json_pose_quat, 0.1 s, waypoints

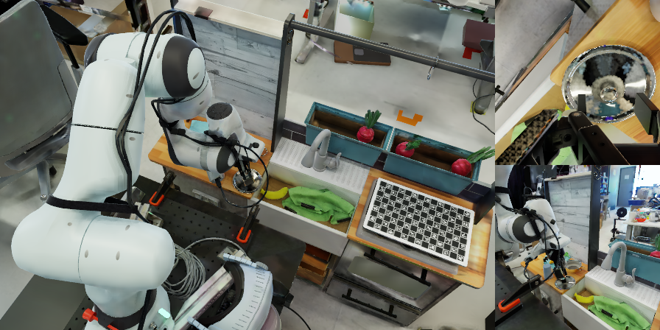R 530 -8 34, 13 -16 -98, 71 71 -2, 47. Camera -130 -338 1165, 51 25 -82, 44 -90 0
{"arm": {"position": [0.530, -0.008, 0.034], "rotation": [0.092, 0.381, 0.919, -0.050], "gripper": 0.047}}

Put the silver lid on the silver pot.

{"arm": {"position": [0.531, -0.008, 0.028], "rotation": [0.096, 0.379, 0.919, -0.041], "gripper": 0.043}}
